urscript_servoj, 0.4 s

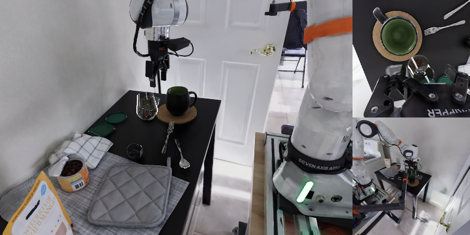R joints -15 18 -15 -118 15 133 -34, 515 -264 163, 2 11 -99, 9 99 11, 84. Camera 168 501 541, 29 -79 -54, -95 -32 -4
servoj([-0.2534, 0.3055, -0.2670, -2.0613, 0.2567, 2.3194, -0.5990])
rq_move(0)

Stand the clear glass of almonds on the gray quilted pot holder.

servoj([-0.1629, 0.4425, -0.2752, -1.9071, 0.1657, 2.3388, -0.4310])
